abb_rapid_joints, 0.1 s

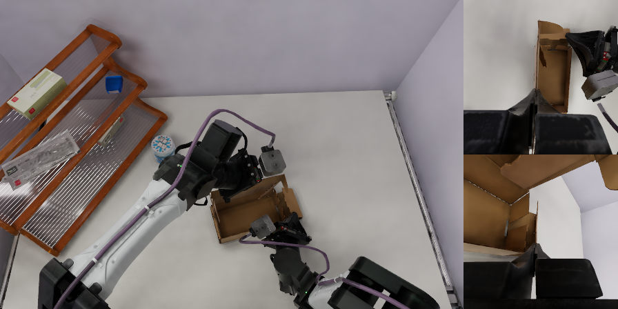R joints 47 106 19 69 47 -39, 321 -166 54, 98 -2 -22, 16 -62 77, 1. L joints -38 112 104 -43 22 31, 359 -41 186, 22 -66 -72, -97 -25 -7, 2. Camera 58 13 918, 46 -3 -89, -4 -100 1
T_ROB_R: MoveAbsJ [46.7,105.9,18.8,68.7,46.5,-38.9], vmax, fine, tool0;
T_ROB_R: g_MoveTo 1.0;
T_ROB_L: MoveAbsJ [-38.5,112.5,104.4,-43.4,21.6,30.8], vmax, fine, tool0;
T_ROB_L: g_MoveTo 1.5;

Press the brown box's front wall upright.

T_ROB_R: MoveAbsJ [46.7,105.8,19.0,67.9,46.3,-38.6], vmax, fine, tool0;
T_ROB_R: g_MoveTo 0.0;
T_ROB_L: MoveAbsJ [-36.8,115.9,109.5,-47.1,24.9,31.7], vmax, fine, tool0;
T_ROB_L: g_MoveTo 0.0;
